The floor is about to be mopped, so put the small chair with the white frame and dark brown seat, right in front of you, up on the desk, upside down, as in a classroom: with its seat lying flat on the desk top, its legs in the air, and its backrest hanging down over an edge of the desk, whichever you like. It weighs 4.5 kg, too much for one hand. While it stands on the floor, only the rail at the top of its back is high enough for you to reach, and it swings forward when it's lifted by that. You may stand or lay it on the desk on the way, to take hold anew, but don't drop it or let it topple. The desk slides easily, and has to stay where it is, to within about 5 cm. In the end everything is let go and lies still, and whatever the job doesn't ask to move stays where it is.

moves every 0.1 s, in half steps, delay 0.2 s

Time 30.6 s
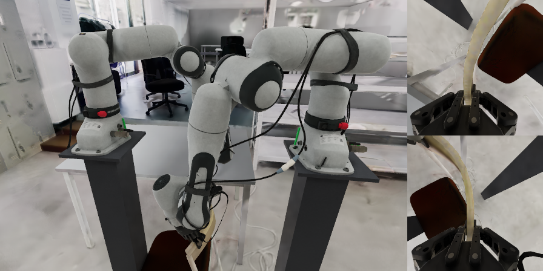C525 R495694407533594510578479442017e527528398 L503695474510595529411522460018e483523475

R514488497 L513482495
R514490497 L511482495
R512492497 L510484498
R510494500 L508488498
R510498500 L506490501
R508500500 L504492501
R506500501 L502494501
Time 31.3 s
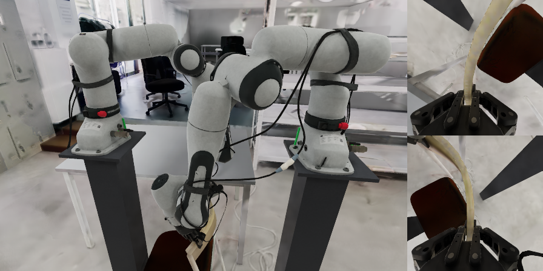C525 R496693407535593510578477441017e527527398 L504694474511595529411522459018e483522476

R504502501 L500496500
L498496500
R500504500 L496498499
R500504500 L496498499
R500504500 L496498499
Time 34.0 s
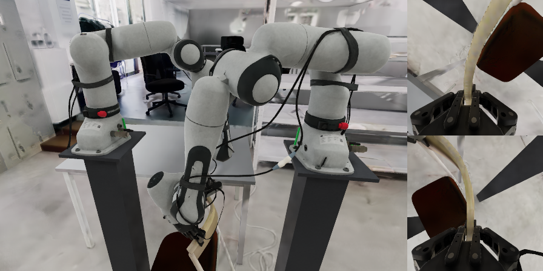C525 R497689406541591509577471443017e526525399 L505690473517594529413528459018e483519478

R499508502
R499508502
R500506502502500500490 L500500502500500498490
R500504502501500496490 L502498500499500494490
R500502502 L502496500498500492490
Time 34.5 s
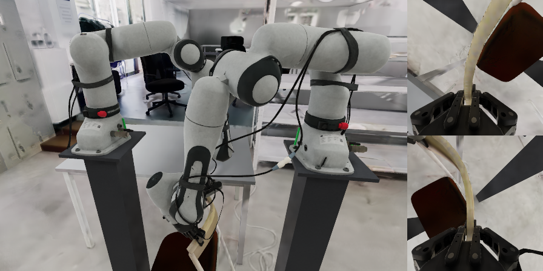C525 R497689406541591509576471442017e526525399 L505690473517594528413528459018e483519478

R502500500501498494490 L502494500498500492490
R504498499498498492490 L504492499500500492490
R508496498498498490490 L508490498500500492490
R510496498498498490490 L510490498500500492490
R512496497498498492490 L512490497
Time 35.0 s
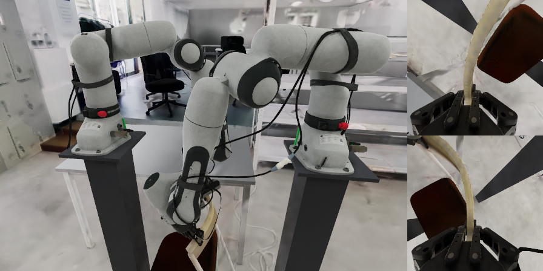C525 R496689406544590509575470441017e526526399 L504690473521594527414531459018e482518479

R512498497497498495490 L512490497
R514498499497498495490 L512492497
R514498499497498495490 L512492499
R514498499497498495490 L512492499
R512498499497498495490 L510492498
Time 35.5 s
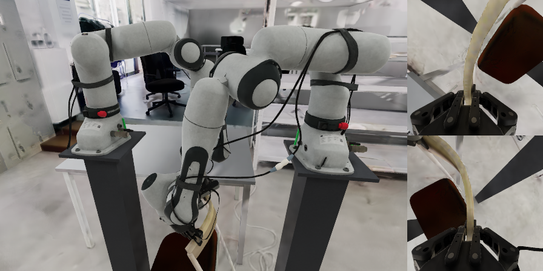C525 R496689406545589509574469441017e526527400 L504690473522594527414532460018e482518480

R510498498 L508492498
R508500498 L506494499
R503502497 L501496498
R501502498 L500496498
L500496498
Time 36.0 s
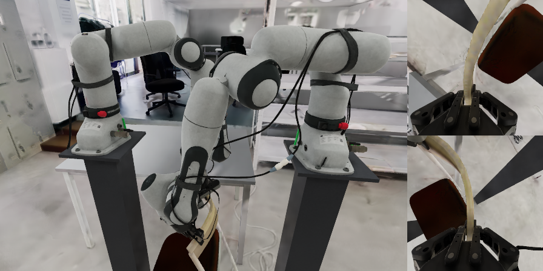C525 R497688406547588510574467441017e526527400 L506689473523593528415534459018e482518480

L500496498
L500496498
L500496498
L500496498
L500496498
L499496496
L499496496
L499496496
R501500496 L501496496
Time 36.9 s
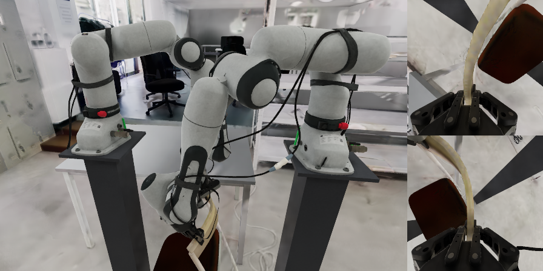C525 R497688406547588509574466441018e526527400 L506689473523593528415534459018e482518480

R501500496499500496490 L501494496499500496490
R503498495 L501492496
R503498495498500492490 L503490495498500492490
R503496495498500490490 L503490495498500492490
R503496495500500490490 L503490495500500490490
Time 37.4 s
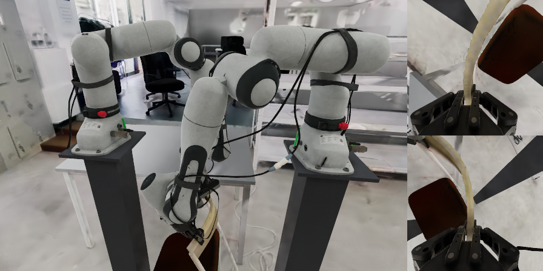C525 R497688406548587508574465442018e526527401 L506689473525593527416534459018e482517481

R501500498500500492490 L501492498501500494490
R500500500500500500490 L500500500500500500490
L500500500
L497510505
L496518507
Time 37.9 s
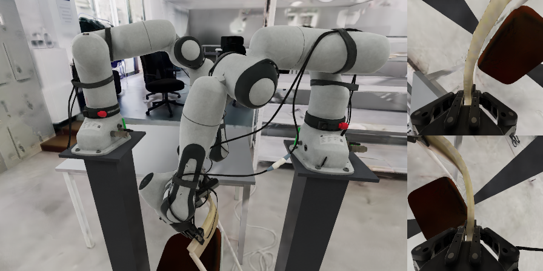C525 R498687406550586507573462443018e526527402 L506688473527593526417536458018e481517482

L492528510
L489536515
L486544518
L486544518
L486544518
L486544518
L486544518
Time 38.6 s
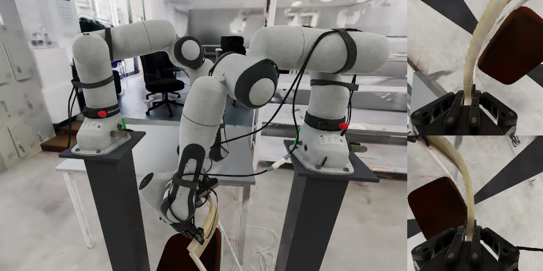C525 R498687406550586507573462443018e526527402 L506688473528593525417536459018e481517483

L486544518
R487488499 L480532519
R475474500502500500490 L472520519502498500490
R462452494501502496490 L465498516503498497490
R448430489502502491490 L456478514505498495490
R445404476503500487490 L459452501506496492490
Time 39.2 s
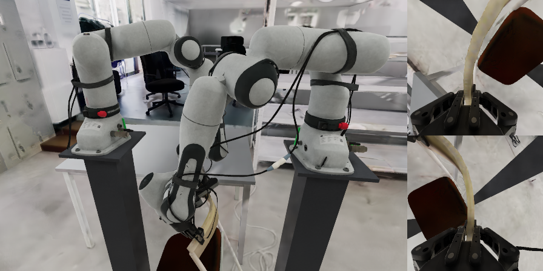C525 R497687406550586507573463443018e526527402 L505688473529593525417537459018e481516483

R450378460502500481490 L468428487506498490490
R460362442503500479490 L483410469506496488490
R468350432503498479490 L491396459505496487490
R472368443505498485490 L496412472504496489490
R500500500500500500490 L500500500500500500490
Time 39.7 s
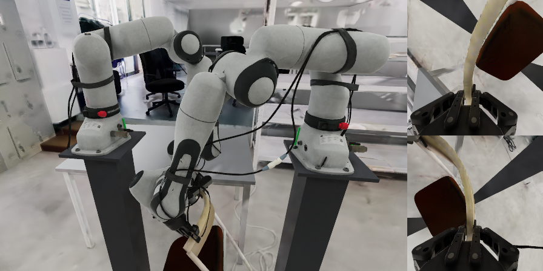C525 R495680402556582507571456445017e525527402 L501683470533591525420541457018e480513485

R500500500500500500490 L500500500500500500490
R494486499 L497496507
R487470497 L498498511
R479464499 L496504511
R472464502 L493512514
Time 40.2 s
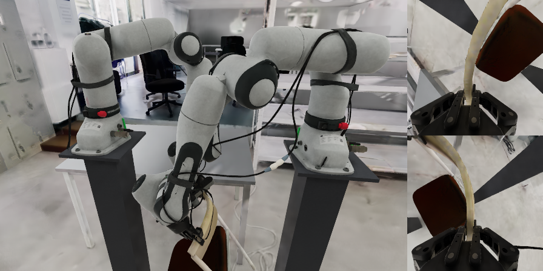C525 R499685403556583507572456447017e526528402 L503685470535590526421543456018e480515486

R468468505 L492518518
R465474510 L493524522
R462480513 L492520518
R463478507 L494522520
R465476500e501506504 L493520512
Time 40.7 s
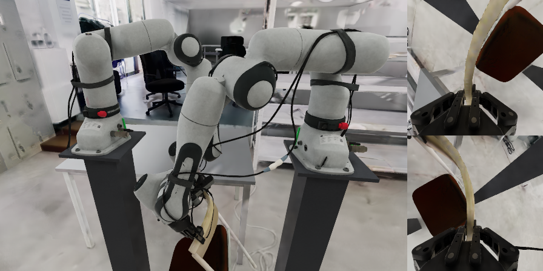C525 R498686406556583506572455447017e525529404 L504686473535590525421543456018e480516487

R468476493 L496518507
R470476493 L496518507
R470476493 L496518507
R470472493 L496514507
R470468493 L496510507
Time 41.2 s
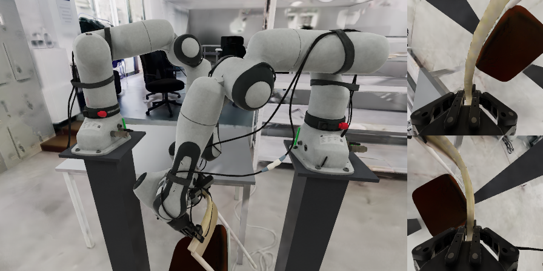C525 R498686407557582505571454447017e525530405 L504687474535590525421543456018e479516488

R470464493 L496506507
R470460493 L496500507
R470456493 L496496507
R470450493 L496492507
R470450493 L496492507
R470450493 L496492507
R470450493 L496492507
R470450493 L496492507
R470450493 L496492507
R472450492 L496492507
R473452492 L497492507
R500500500500500500490 L500500500500500500490
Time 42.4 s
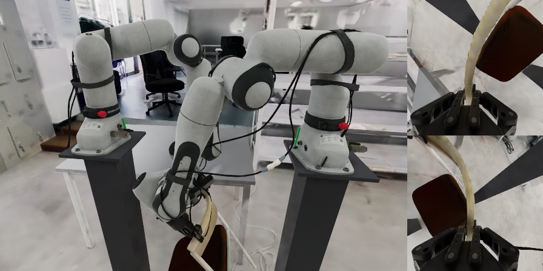C525 R497685407556582505571454447017e525530405 L503686474534591524420542456018e479516488

R500500500
R502510500 L500510500
R502510500 L500520500
R502510500 L500530502
R502510500 L500540502
R502508500e502508501 L500540502e496540501
R500502500e500502500 L500540502
R500500500e500500500 L500540502
Re500500500 L500540502
L500540502
L500540502
L500540502
L500540502
L500540502
L500540502
L500540502
L500540502
L500540502
L500540502
L500540502
L500540502
L500540502
L500500500
hold
hold
hold
Le499500502
Le500500500
Le500500500
Le500500500
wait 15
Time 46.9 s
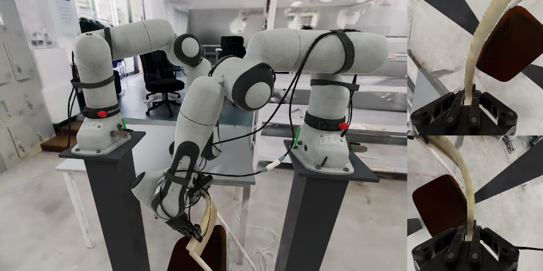C525 R496685407556582505571455447017e525530405 L503686474534591524420541456018e479516488

hold
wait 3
R500498500500500500514
R500498500500500500507
R500498498500500500507
hold
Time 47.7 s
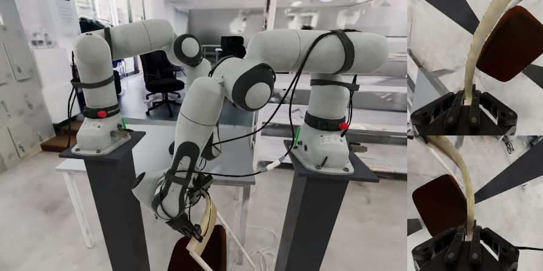C525 R497685406557582505571454447023e525530405 L503686474534591524420542456018e479516488

R509516510
R500500500500500500500
R500500500
hold
R507508503
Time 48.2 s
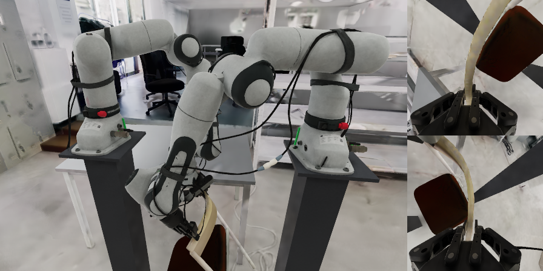C525 R492680404557582504572452449024e525528405 L503686474534591524421542456018e479516488

R514516507
R519526512
R520534516
R521536518
R518536516
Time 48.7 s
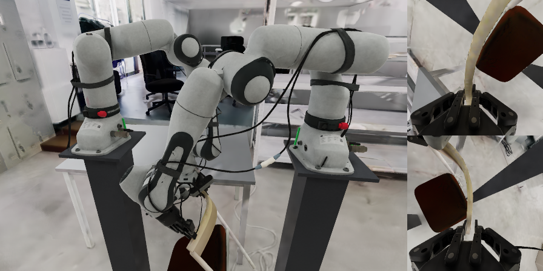C525 R491676403558581504571451450024e525526405 L503686474534591524421542456018e479516488

R511534514
R507528511
R509526510
R512522509
R514522507e502512501
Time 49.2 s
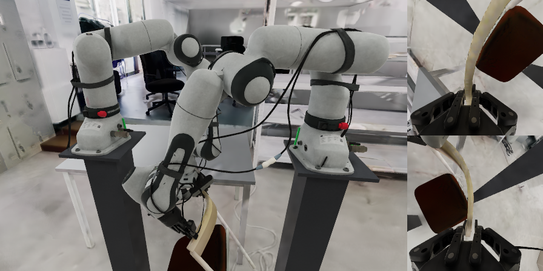C525 R491678404558582504572452449024e525527405 L503686474535591524421542456018e479516488

R514520507
R519528512506504499512
R526534516508506498512
R536542522514508497512
R532540523516510496500
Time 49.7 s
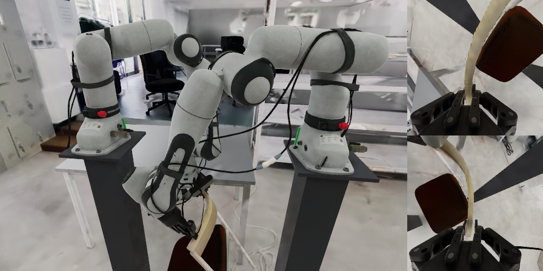C525 R493680404558581504571452448035e525528405 L503686474535591524421542456018e479516489

R514522517514510499500
R498508509510506500500
R486500503507504503500
R482498500507502503500
R484500500
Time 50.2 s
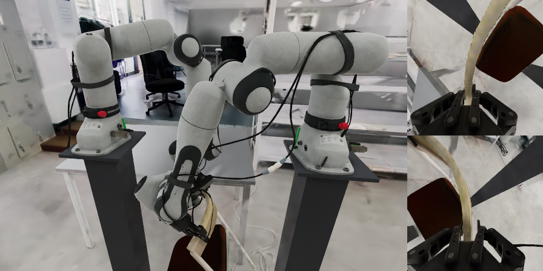C525 R502688408560580506567454442036e526533405 L503686474535591524421542456018e479516489

R484498500e501506506
R485500499e499508506
R485502497
R485500495
R483496496
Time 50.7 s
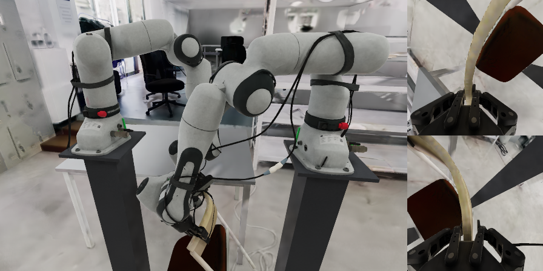C525 R503689409560580507567455440036e526534405 L503686474535591524421542456018e479516489

R479494497
R476490495
R476490495
R476490495
R478490495
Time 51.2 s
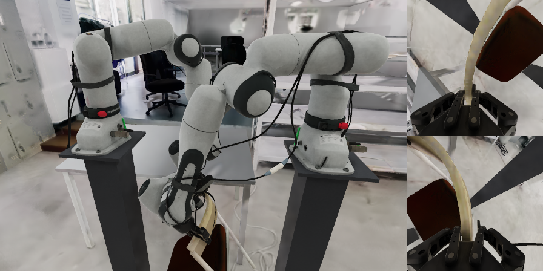C525 R503690409560580508567456440036e526534405 L503686474535591524421542456018e479516489

R485490495
R493492497
R502494500
R506496501
R506498501
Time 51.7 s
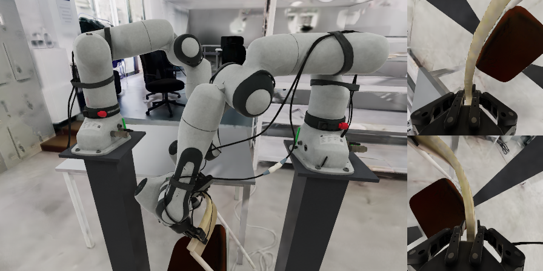C525 R500689408559581508567457440036e526534406 L503686474535591524421542456018e479516489

R504498499
hold
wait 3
R498494499500498498500
R493490496
R490488494498496499494
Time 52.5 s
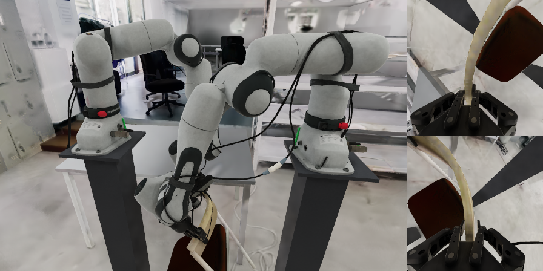C525 R501689408560580508567456440036e526534406 L503686474535591524421542456018e479516489

R488488494498496500494
R493490496498496500489
R497492497498498500495
R499492496498498499495
R500492498
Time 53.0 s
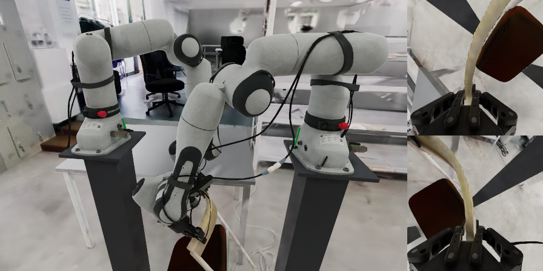C525 R499688408560580508567456441025e526534406 L503686474535591524421542456018e479516489

R498492499
R498492499
R498494499
R500494498
R500494500
R500496500
R500496500500500500495
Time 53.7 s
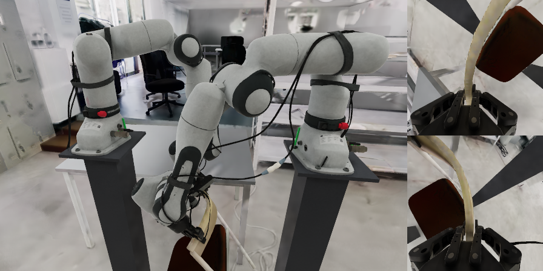C525 R499688407560580508567455441025e526534406 L503686474535591524421542456018e479516489

R502498501500500500495
R502498501500500500495
hold
hold
hold
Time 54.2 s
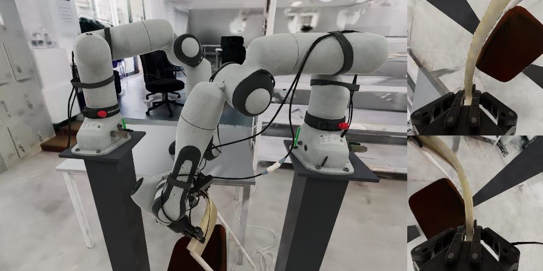C525 R499687407560579508568455442020e526534406 L503686474535591524421542456018e479516489

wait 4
R500500500500500500480
R500500500500500500480
R500500500500500500481
R501498498500500500483
R501498498500500500483
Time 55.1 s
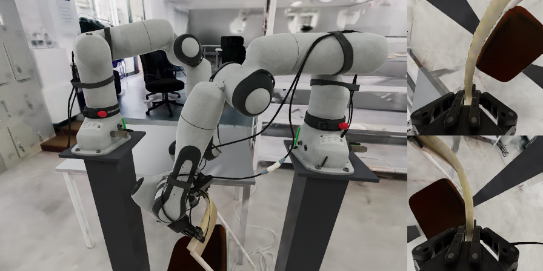C525 R499687408560580508568455442017e526534406 L503686474535591524421542456018e479516489

R501498498500500500483
hold
L499500496
hold
L499500496
hold
L499500496
L499500496
L499500496
L499500496
L499500496
L499500496
L499500496
L499500496
L499500496
L499500496
L499500496
L499500496
L499500496499502502514
L499500496499502502509
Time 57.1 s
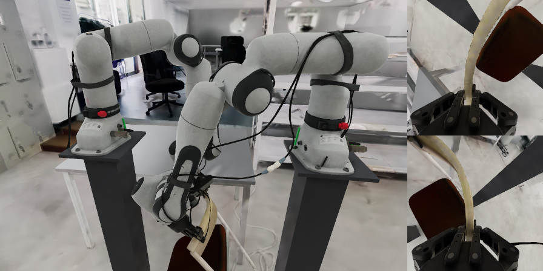C525 R499687408560580508568455442017e526534406 L503686474535591524421542456018e479515489

L499500496499502502509
L494504493
L490514494
R495500497 L491520496
R495500497 L491522496
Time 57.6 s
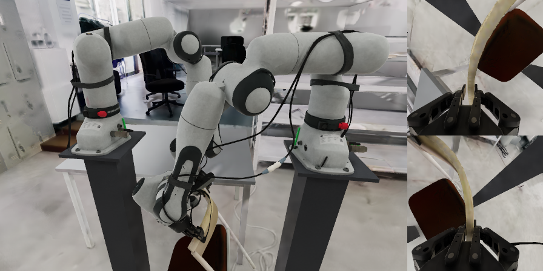C525 R500687408560579509568455442017e526534406 L504684474534591523420541456027e479514489

R495500497 L491522496
R495500497 L491522496
R495500497 L491522498
R495500497 L493520496
R495500497 L495518497
R495500497 L500512498
R496500499 L502506500
R496500499
